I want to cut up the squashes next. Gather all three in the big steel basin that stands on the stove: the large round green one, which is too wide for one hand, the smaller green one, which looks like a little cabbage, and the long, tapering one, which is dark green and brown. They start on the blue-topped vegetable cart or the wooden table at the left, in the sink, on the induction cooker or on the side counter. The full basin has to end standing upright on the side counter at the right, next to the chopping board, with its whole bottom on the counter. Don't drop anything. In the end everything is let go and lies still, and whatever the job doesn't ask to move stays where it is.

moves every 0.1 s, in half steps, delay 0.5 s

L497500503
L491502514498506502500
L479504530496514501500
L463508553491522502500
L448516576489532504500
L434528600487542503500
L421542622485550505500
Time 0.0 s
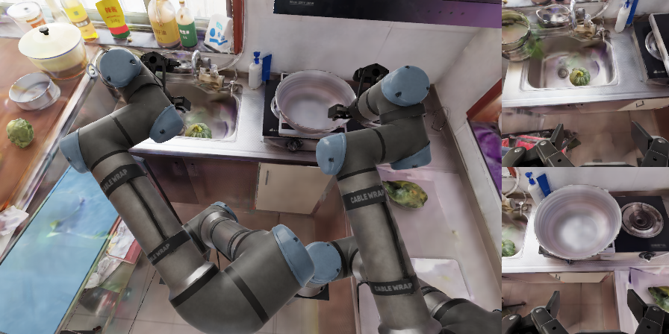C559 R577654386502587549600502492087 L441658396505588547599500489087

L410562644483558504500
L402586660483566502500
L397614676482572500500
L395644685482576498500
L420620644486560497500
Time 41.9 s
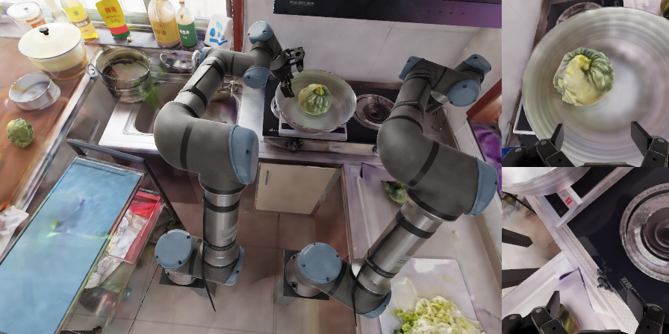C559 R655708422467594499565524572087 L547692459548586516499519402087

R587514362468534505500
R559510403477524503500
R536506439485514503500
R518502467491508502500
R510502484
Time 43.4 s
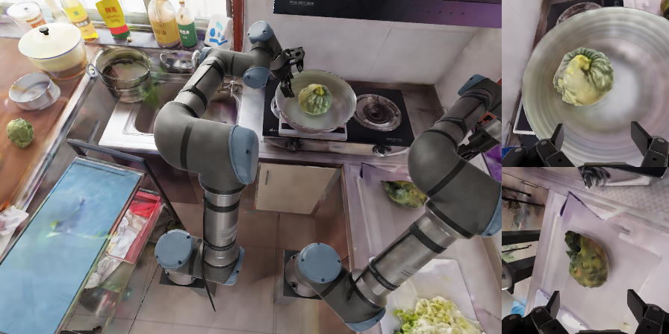C559 R689715380457588478584547527087 L547692459548586516499519402087

R487528505493480513500
R487532505490478516500
R485536505488474518500
R487534505488478516500
R485536505488476518500
R485538505488474518500
R484540507487472520500
R487534505490476518500
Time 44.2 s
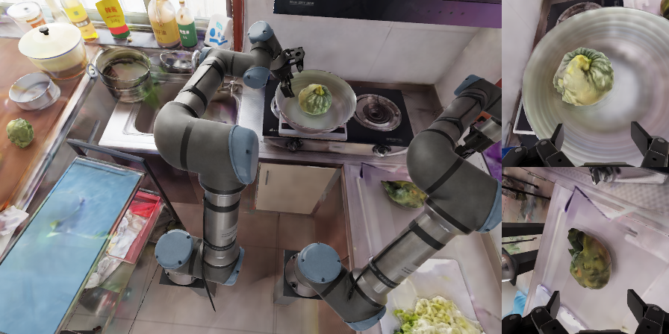C559 R687718380454584472578553533087 L547692459548586516499519402087

R484536507490476518500
R484536507489474520500
R484540507487472522500
R487534505490476518500
R485536505488476518500
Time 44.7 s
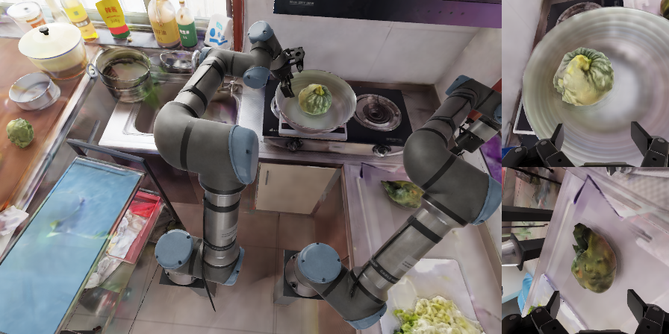C559 R685724381451578460568562539087 L547692459548586516499519402087

R485538505488476518500
R483540504487474520500
R485536505490476518500
R485538501490476518500
R484538498490478516500
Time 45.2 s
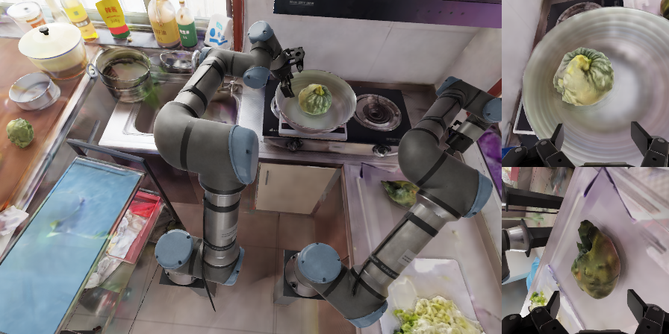C559 R683729382450570449556571543087 L547692459548586516499519402087

R482542496490478516500
R483542494491480514500
R485536495493482513500
R484538490493486511500
R482538488493488511500
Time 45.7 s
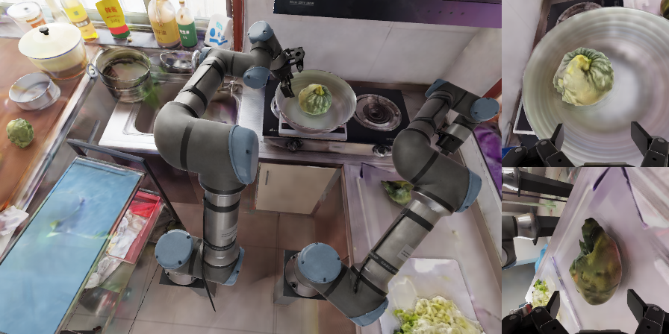C559 R681735382451562439544578545087 L547692459548586516499519402087

R483536486494490509500
R481538483496492507500
R480538479497494505500
R484530482497496503500
R484526480
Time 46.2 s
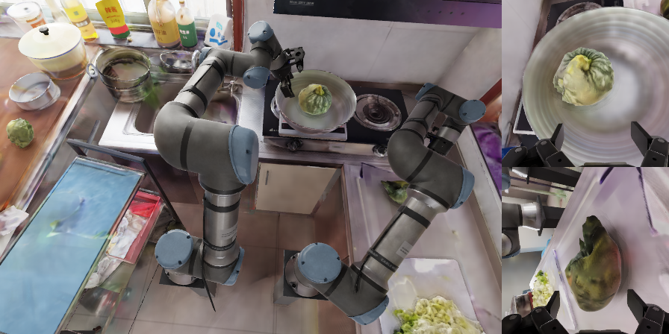C559 R679741382453556432534583545087 L547692459548586516499519402087

R484524478
R486522480
R483514476
R480506471
R482500471
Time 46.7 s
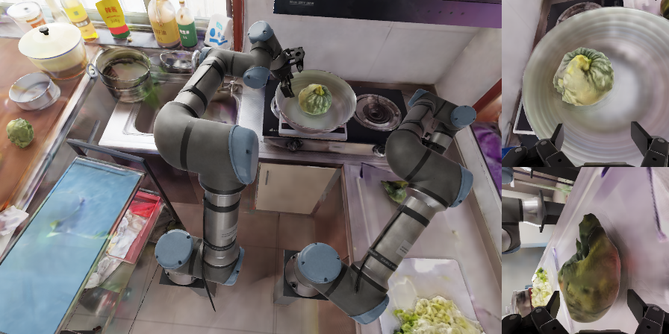C559 R676747379453553429529585544087 L547692459548586516499519402087

R483488476
R486478478
R490470481
R489462483
R490460481
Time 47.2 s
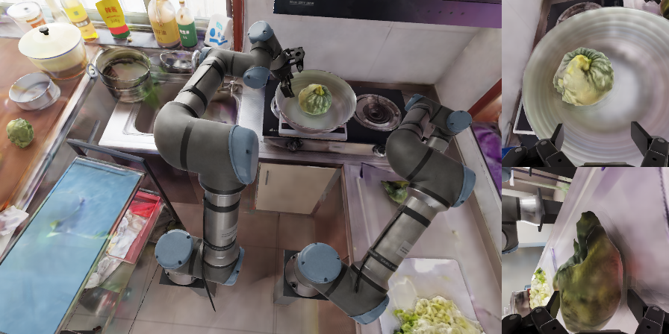C559 R674750376453552429529585544087 L547692459548586516499519402087

R488458481
R486456478
R485456476
R483456474
R482456471
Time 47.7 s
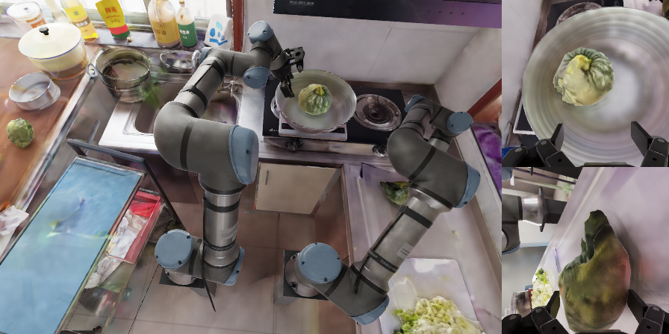C559 R672747372453552429529585544087 L547692459548586516499519402087

R480456469
R479458467
R479460467
R477462464
R477466464
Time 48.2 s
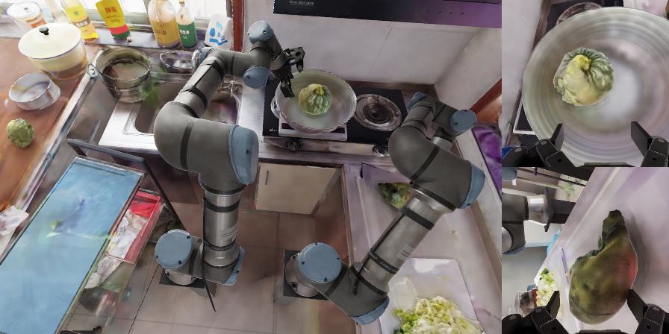C559 R670741369453552429529585544087 L547692459548586516499519402087

R476468462
R480476469
R480478469
R480482471
R482484471
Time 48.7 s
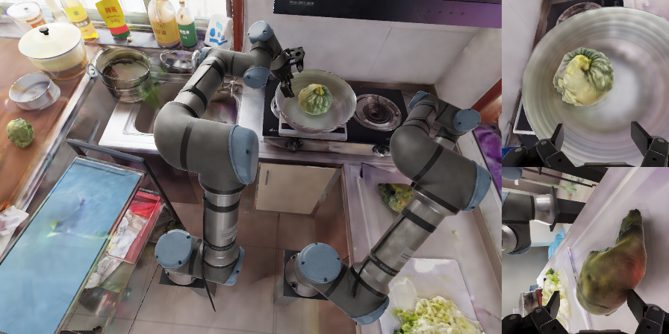C559 R667735365453552429529585544087 L547692459548586516499519402087

R482484471
R483486474
R486488478
R491490486507500495500
R497492495514500491500
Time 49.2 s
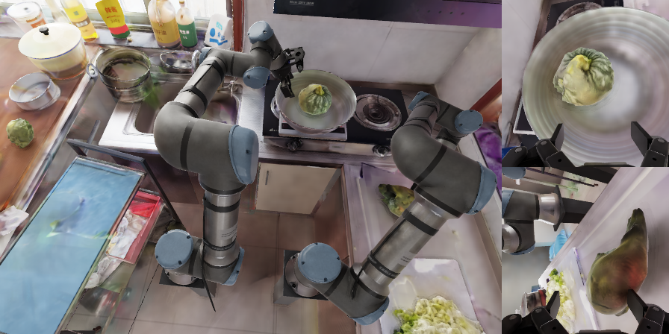C559 R663732360453552429529585544087 L547692459548586516499519402087

R502490502524502483500
R506486510534502477500
R508484512541504472500
R509484512546504469500
R508484510548504468500
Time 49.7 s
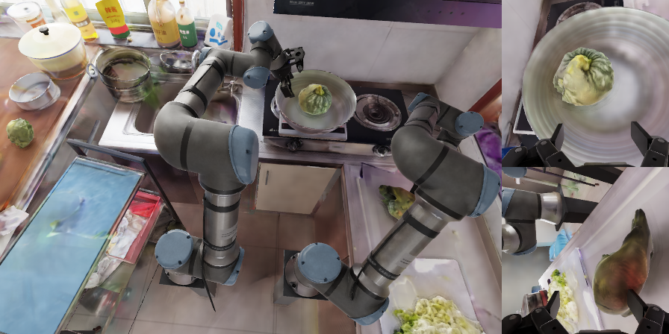C559 R661730357454553429529585544087 L547692459548586516499519402087

R506484508548504468500
R505484505549506466500
R504484501549506466500
R501484496549506466500
R500486492548506468500
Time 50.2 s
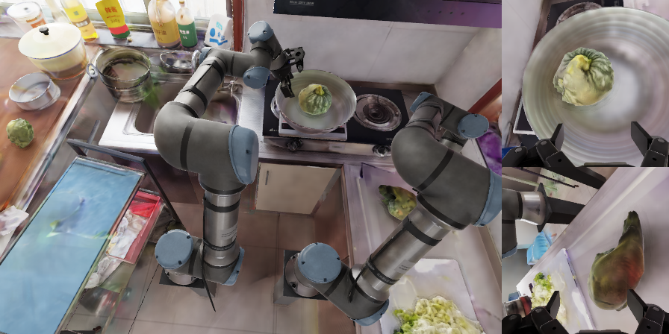C559 R662729358460570440539572557087 L547692459548586516499519402087

R498488491539504472500
R498490491532502478500
R498492491524502483500
R497494493519502488500
R499496494512500491500
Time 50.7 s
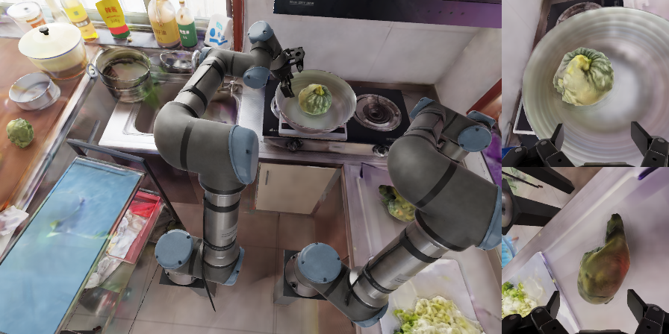C559 R663727358473588461552547571087 L547692459548586516499519402087

R499498496508500494500
hold
hold
hold
hold
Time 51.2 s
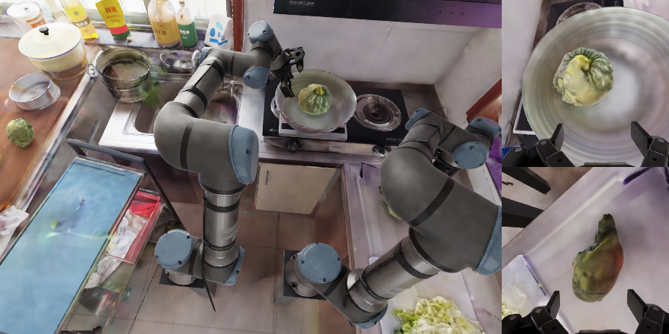C559 R663726357483596477557529577087 L547692459548586516499519402087

hold
hold
hold
hold
R505498505497508505500
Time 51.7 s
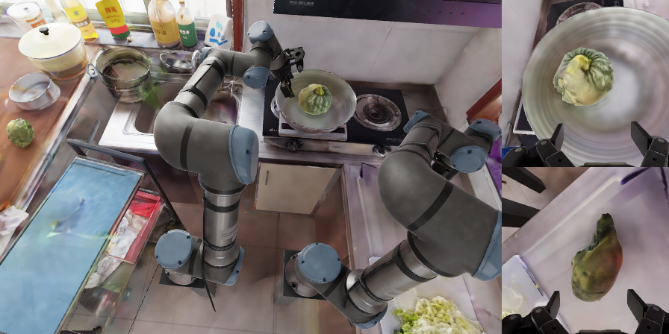C559 R663726357485597479558526577087 L547692459548586516499519402087

R510498510492514510500
R518498519484526517500
R526498522477534521500
R526510522474540525500
R522522519471544528500
R517524514476536523500
R507530506482526516500
R498534500490516510500
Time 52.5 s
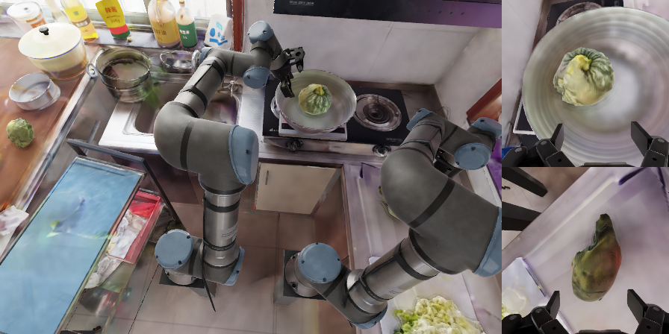C559 R664725358480595477561530574087 L547692459548586516499519402087

R489538493495508505500
R486542489497504503500
R483546486
R481546485
R481548483
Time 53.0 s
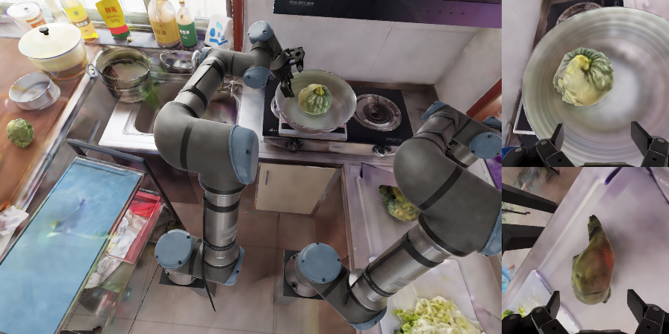C559 R667728360464589471568546557087 L547692459548586516499519402087

R483542486
R483542486
R483542486
R482542488
R481542485
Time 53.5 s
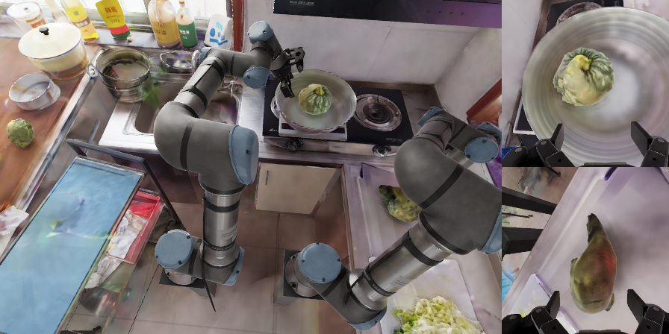C559 R665733359462588470569548554087 L547692459548586516499519402087

R486532491
R486530491
R488526491
R488526491
R488528491
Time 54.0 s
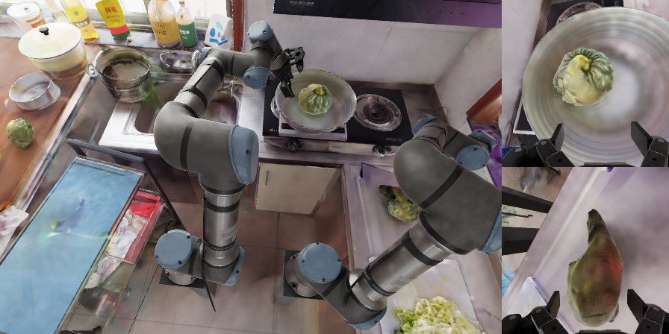C559 R662740357462587470569549554087 L547692459548586516499519402087

R491520494500502500460
R493514496500502500460
R496508499500502500460
R498506500
R498504500500502500460
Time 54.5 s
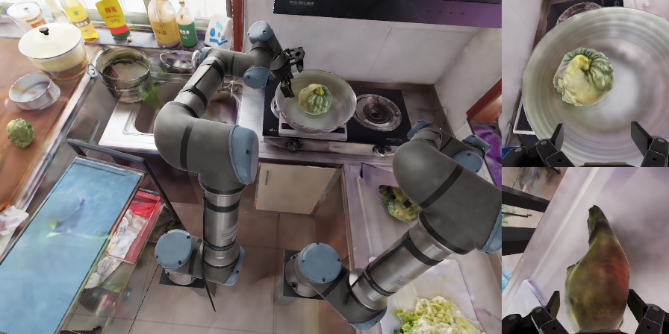C559 R660745355462587470569549554087 L547692459548586516499519402087

R500504500500502500460
R500504500500500500460
hold
hold
hold
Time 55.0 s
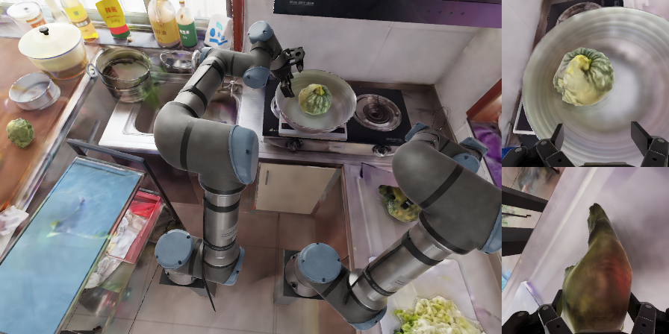C559 R659746354462587470569549554078 L547692459548586516499519402087

hold
R500482500
R500460500
R500426500
R502394502
R502370502
R502354502
R502342502
R500336502
R500332502
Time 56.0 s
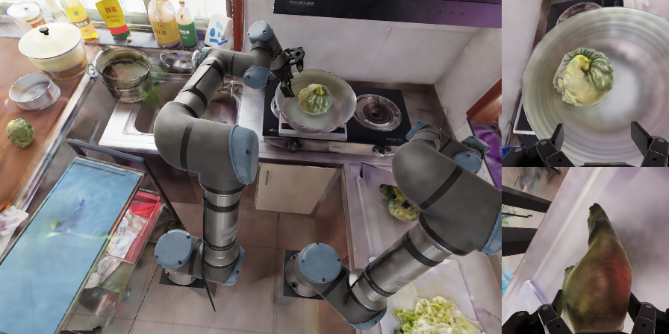C559 R659743354462587470569549554078 L547692459548586516499519402087

R500332500
R500330500
R500330500
R500348500
R500364500
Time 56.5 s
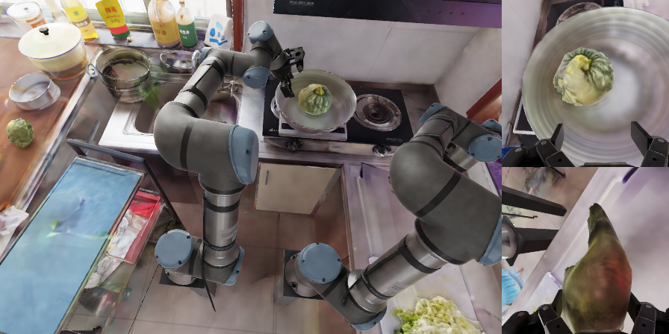C559 R659721354462587470569549554078 L547692459548586516499519402087

R500404500
R500436500
R500464500
R500480500
R500490500
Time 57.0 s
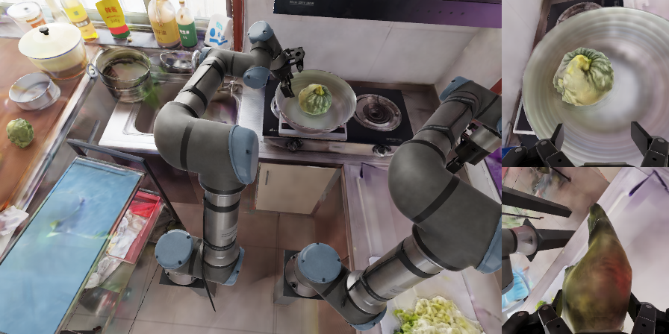C559 R659697354462587470569549554078 L547692459548586516499519402087

R500494500
R500496500
hold
hold
hold
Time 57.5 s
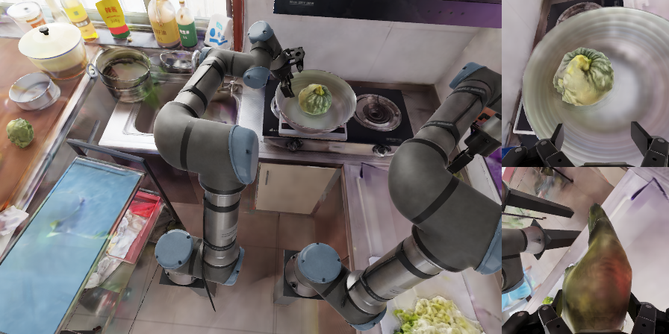C559 R659688354462587470569549554078 L547692459548586516499519402087

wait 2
R500502502
R499502506498504498490
R497502514497506495490
R493502521497510493490
R489502530496514489490
R485504538495518487490
R481504547496522483490
R477504554494526480490
